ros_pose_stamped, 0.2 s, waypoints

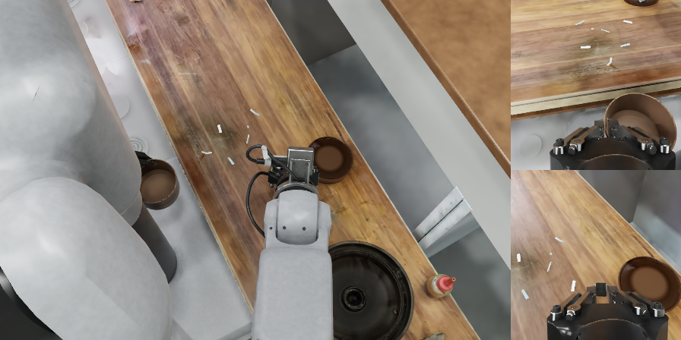R 352 9 40, 32 57 -75, 88 -48 0, 15. L 97 147 0, 63 -9 -77, -15 -99 -1, 5. Camera 106 -327 995, 17 34 -93, 90 -44 0
right_pose: {position: {x: 0.3524, y: 0.0086, z: 0.0400}, orientation: {x: -0.806, y: -0.477, z: -0.303, w: 0.177}}
right_gripper: {position: 0.0145}
left_pose: {position: {x: 0.0970, y: 0.1470, z: 0.0002}, orientation: {x: 0.937, y: -0.075, z: 0.340, w: 0.020}}
left_gripper: {position: 0.0050}

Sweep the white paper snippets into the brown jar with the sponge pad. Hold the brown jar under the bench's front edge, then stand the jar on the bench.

right_pose: {position: {x: 0.3512, y: 0.0255, z: 0.0386}, orientation: {x: -0.786, y: -0.509, z: -0.296, w: 0.189}}
right_gripper: {position: 0.0087}
left_pose: {position: {x: 0.0989, y: 0.1459, z: -0.0304}, orientation: {x: 0.937, y: -0.074, z: 0.340, w: 0.022}}
left_gripper: {position: 0.0000}
